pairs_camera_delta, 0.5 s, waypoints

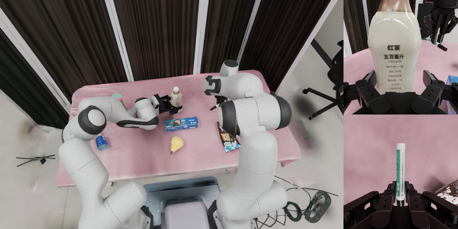R 300 -72 1278, 2 55 83, 55 69 -47, 15. L 39 -79 1309, 87 -28 41, 48 72 -51, 79. Camera 1135, -3 -56 -83

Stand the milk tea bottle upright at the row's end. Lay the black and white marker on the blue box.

R: position x=-81 y=+18 z=-45 rotation rx=-0.3 ry=+5.2 rz=+7.1 grip=-15 | L: position x=-41 y=+6 z=-27 rotation rx=+0.4 ry=-0.3 rz=-0.3 grip=+5
